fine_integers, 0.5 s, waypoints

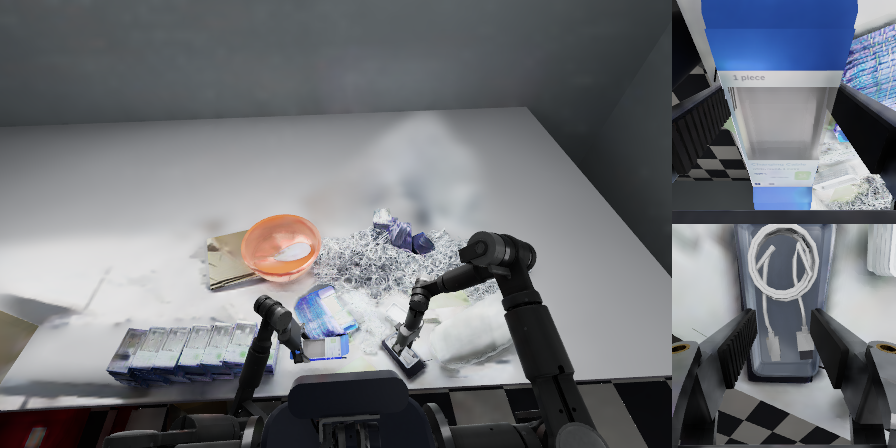R 399 -246 43, 0 0 -100, 54 -84 0, 43. L 392 99 105, -2 -30 -95, 100 -2 -1, 69. Camera -88 20 1280, 67 -3 -74, -6 -100 -1
39892,-24645,4312,30130,8861,-33,4343,39188,9938,10483,20823,20411,-3325,6875

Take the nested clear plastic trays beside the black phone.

39897,-24662,4321,30149,8828,-43,5098,37677,12075,5931,20592,21076,-2621,6288
